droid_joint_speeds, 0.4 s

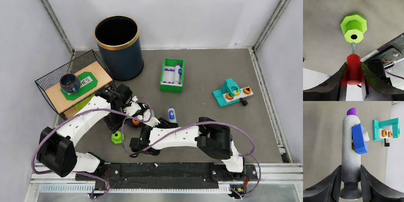R joints 80 119 84 -79 64 58, 188 -36 108, 84 -33 -43, 14 -63 76, 32. L joints -30 78 59 -71 -1 21, 170 230 117, 0 1 -100, -77 -64 -1, 22. Camera -157 31 965, 48 3 -87, 1 -100 -3

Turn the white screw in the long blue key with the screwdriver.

[0.00, 0.00, 0.00, 0.00, 0.00, 0.00, 1.00, 0.00, -0.01, -0.01, 0.01, 0.00, 0.00, 1.00]
